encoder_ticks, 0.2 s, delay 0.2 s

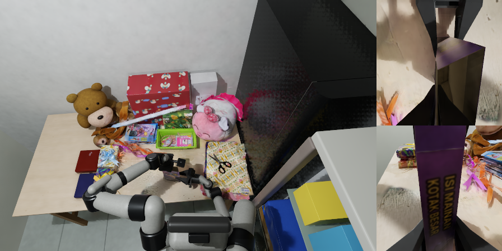R joints 27 11 -18 -108 -9 -9 -63, 352 107 66, 18 98 -5, 98 -18 0, 27. L joints -44 66 -60 -126 -5 34 -62, 372 142 136, -4 -21 -98, -98 18 0, 2. Camera -100 12 1296, 55 2 -83, 0 -100 -3
2361,2175,1845,814,1944,1942,1328,27,1543,2794,1362,614,1988,2433,1337,2

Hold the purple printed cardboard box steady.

2361,2175,1845,814,1944,1942,1328,25,1543,2794,1362,612,1990,2439,1341,10
